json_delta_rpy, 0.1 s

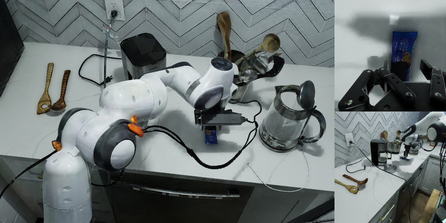R 573 -331 36, -1 -1 -100, -17 99 0, 66. Camera -186 -279 1090, 61 10 -79, 16 -99 0

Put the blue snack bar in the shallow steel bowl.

{}
